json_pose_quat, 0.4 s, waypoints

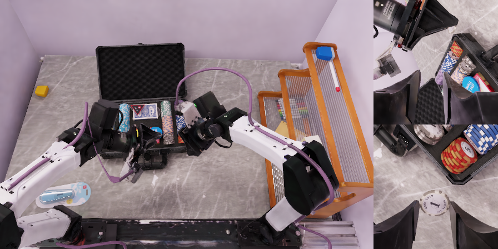R 262 -65 99, 20 49 -85, 79 -60 -16, 38. L 236 53 195, 4 -89 -46, -30 43 -85, 29. Camera -166 1 953, 52 -5 -86, -1 -100 5
{"right": {"position": [0.262, -0.065, 0.099], "rotation": [0.186, -0.870, -0.410, -0.202], "gripper": 0.038}, "left": {"position": [0.236, 0.053, 0.195], "rotation": [0.061, 0.143, -0.842, 0.516], "gripper": 0.029}}

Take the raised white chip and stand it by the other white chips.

{"right": {"position": [0.255, -0.059, 0.129], "rotation": [0.293, -0.749, -0.555, -0.212], "gripper": 0.026}, "left": {"rotation": [0.061, 0.142, -0.842, 0.517], "gripper": 0.030}}
